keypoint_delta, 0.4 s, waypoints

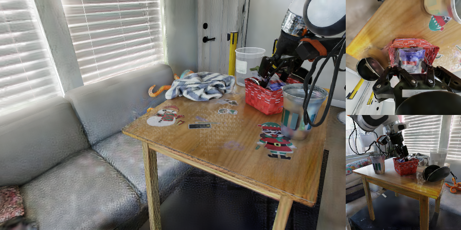R 302 252 648, -11 95 29, -94 0 -35, 69. Camera 334, -3 47 88, 100 6 0

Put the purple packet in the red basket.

R499504503462499489537499517
